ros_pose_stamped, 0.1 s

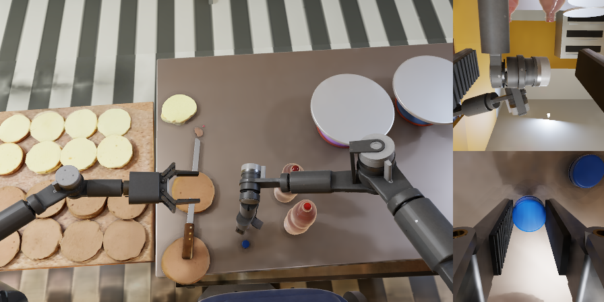R 345 -11 45, 0 0 -100, -84 54 0, 26. L 397 130 340, 1 -98 -18, 100 2 -1, 73. Camera 67 58 1326, 41 -1 -91, -5 -100 -1
right_pose: {position: {x: 0.3446, y: -0.0107, z: 0.0453}, orientation: {x: 0.479, y: -0.878, z: 0.002, w: 0.001}}
right_gripper: {position: 0.0257}
left_pose: {position: {x: 0.3967, y: 0.1295, z: 0.3403}, orientation: {x: 0.537, y: 0.548, z: -0.452, w: 0.455}}
left_gripper: {position: 0.0728}

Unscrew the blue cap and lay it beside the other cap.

right_pose: {position: {x: 0.3439, y: -0.0106, z: 0.0399}, orientation: {x: 0.479, y: -0.878, z: 0.001, w: 0.002}}
right_gripper: {position: 0.0000}
left_pose: {position: {x: 0.3968, y: 0.1295, z: 0.3403}, orientation: {x: 0.537, y: 0.548, z: -0.452, w: 0.455}}
left_gripper: {position: 0.0743}
